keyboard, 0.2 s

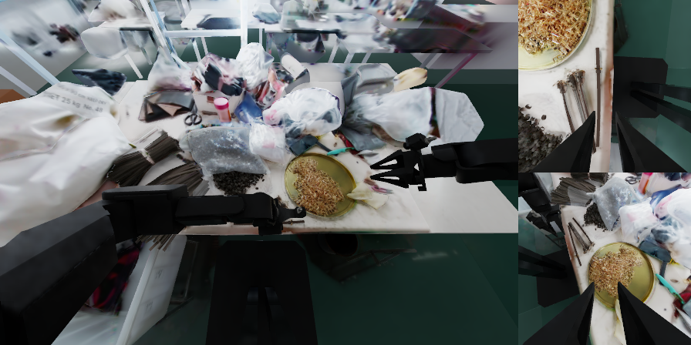R 336 358 206, -66 71 25, 35 0 94, 34. L 60 517 100, 32 95 0, 4 -2 -100, 29. Base. Camera 639, 1 87 49, 100 -1 0

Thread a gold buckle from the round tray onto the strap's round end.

L> d1 r4 w6 i1
